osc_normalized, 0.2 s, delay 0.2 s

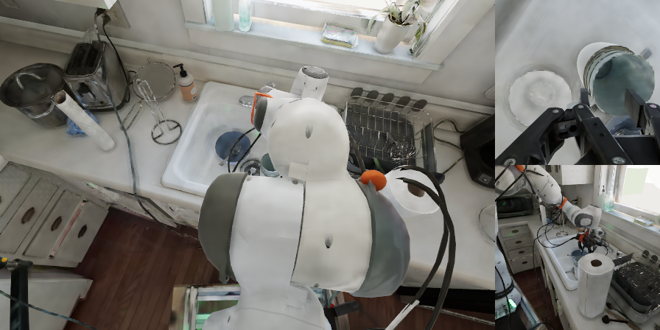R 526 -126 62, -11 8 -99, -33 94 11, 37. Camera 103 36 809, 45 -3 -89, -4 -100 1

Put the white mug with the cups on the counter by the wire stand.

[0.002, 0.002, 0.002, 0.000, 0.000, 0.000, 0.10]
